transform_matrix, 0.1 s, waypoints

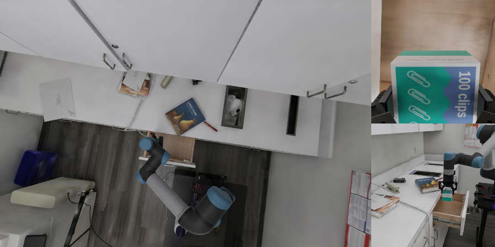R 436 453 57, 0 0 -100, -100 -10 0, 68. Camera 479 235 1349, 9 1 -100, 13 -99 0
matrix: 0.100 -0.995 0.004 0.436 -0.995 -0.100 -0.001 0.453 0.002 -0.004 -1.000 0.057; gripper: 0.068

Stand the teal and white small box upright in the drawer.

matrix: -0.013 -1.000 0.004 0.418 -1.000 0.013 -0.001 0.452 0.001 -0.004 -1.000 0.054; gripper: 0.027
